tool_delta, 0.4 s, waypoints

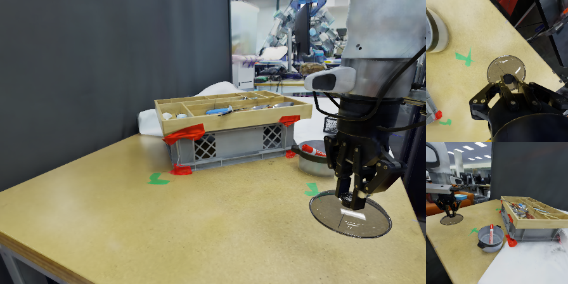R 217 234 351, -2 100 0, 23 0 -97, 31. Camera 315, -1 35 94, 100 4 0

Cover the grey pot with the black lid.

R538439437500499498469
